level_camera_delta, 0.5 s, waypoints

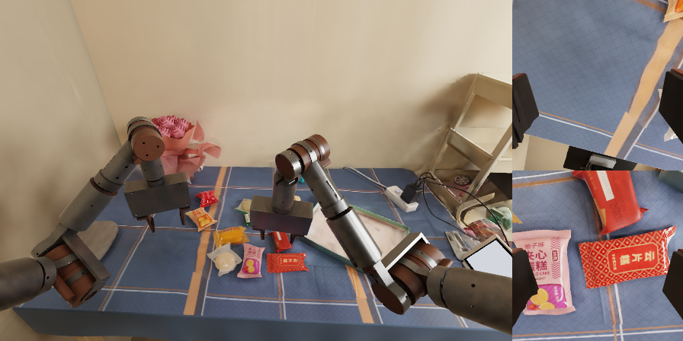R 64 535 446, 1 98 22, 99 3 -15, 72. L -242 515 474, 0 100 0, 95 0 33, 72. Base. Camera 639, 1 58 82, 100 -1 0

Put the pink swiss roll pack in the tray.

R430535447475493500500 L500500500500500500500 B500500500
